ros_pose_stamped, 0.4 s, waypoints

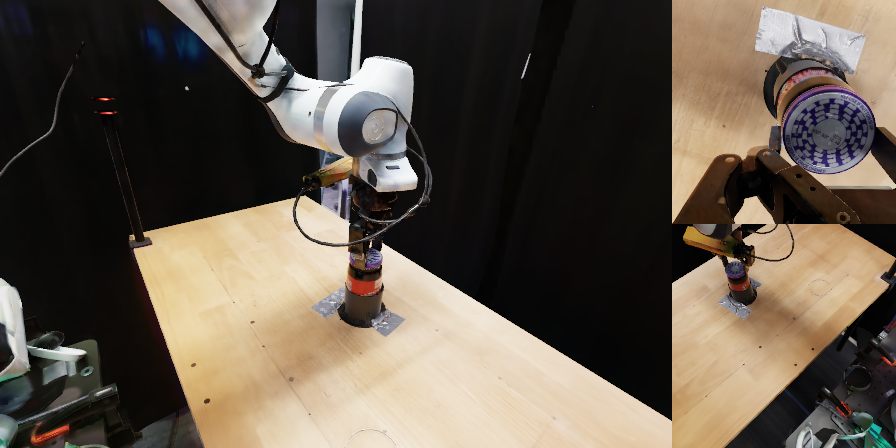R 668 105 136, 0 1 -100, 89 46 1, 66. Camera 307 -316 487, 49 74 -46, 84 -54 4
pose: {position: {x: 0.6682, y: 0.1050, z: 0.1362}, orientation: {x: 0.520, y: 0.854, z: 0.003, w: 0.000}}
gripper: {position: 0.0659}

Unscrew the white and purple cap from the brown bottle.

pose: {position: {x: 0.6673, y: 0.1081, z: 0.1296}, orientation: {x: 0.351, y: 0.936, z: 0.000, w: 0.003}}
gripper: {position: 0.0840}
